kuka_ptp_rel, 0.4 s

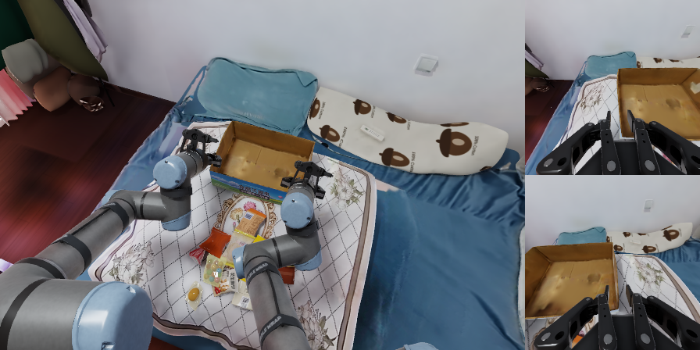R joints -56 -116 -104 -11 69 28, 726 -47 173, 69 3 -73, -1 -100 -5, 37. L joints -75 -110 -111 -6 84 10, 713 290 194, 68 9 -73, 7 -100 -5, 36. Camera 225 -71 1040, 48 16 -86, 32 -95 0

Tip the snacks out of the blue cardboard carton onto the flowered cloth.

R: PTP_REL {A1 -0.06, A2 -0.03, A3 0.00, A4 0.05, A5 0.04, A6 -0.05}
R: GRIP(37.2)
L: PTP_REL {A1 0.00, A2 0.08, A3 -0.01, A4 -0.07, A5 -0.01, A6 0.01}
L: GRIP(36.8)
